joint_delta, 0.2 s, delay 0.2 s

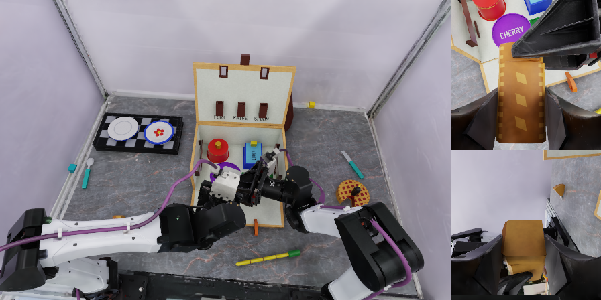R joints 26 96 32 56 -48 86, 261 -6 178, 27 96 -9, -6 -8 -100, 49. L joints -72 81 61 -30 -46 -37, 211 13 189, 82 -19 -54, -26 -96 -5, 50. Camera -83 -12 884, 55 3 -83, 8 -100 2

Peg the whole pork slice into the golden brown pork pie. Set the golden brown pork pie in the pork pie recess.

R489532491612490533458 L506491498524503497457
